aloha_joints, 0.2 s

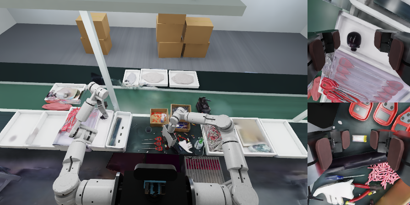R joints -1 87 144 65 -71 56 -61, 452 -112 30, -2 5 -100, 91 41 1, 51. L joints -154 -75 126 -76 -37 115 38, 678 468 230, 20 8 -98, -92 -33 -22, 82. Camera -80 15 1358, 62 0 -78, 3 -100 2
[-2.693, -1.312, 2.207, -1.326, -0.640, 2.015, 0.658, 0.81, -0.020, 1.525, 2.513, 1.126, -1.231, 0.969, -1.062, 0.50]

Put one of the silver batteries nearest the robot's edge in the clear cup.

[-2.693, -1.312, 2.207, -1.326, -0.640, 2.015, 0.658, 0.81, -0.024, 1.527, 2.509, 1.127, -1.234, 0.962, -1.059, 0.49]
